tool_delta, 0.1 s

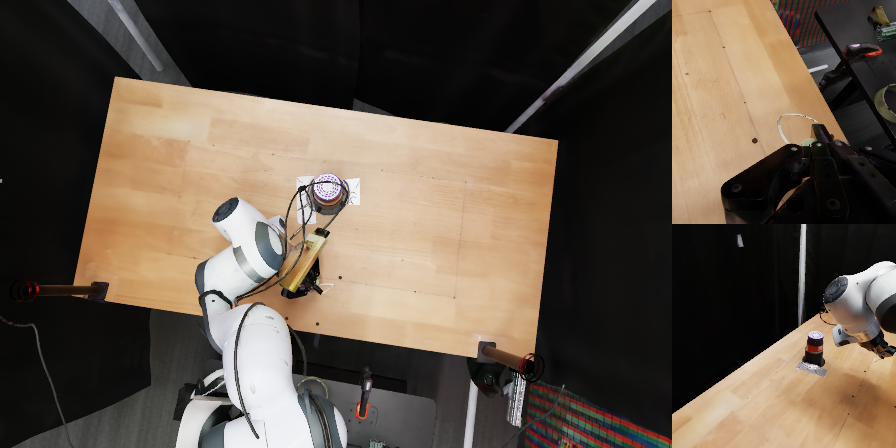R -44 1450 4, 52 72 -46, -53 -16 -84, 1. Camera 1582, 0 99 11, 100 0 0

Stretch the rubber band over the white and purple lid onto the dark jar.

R520487472501531495499
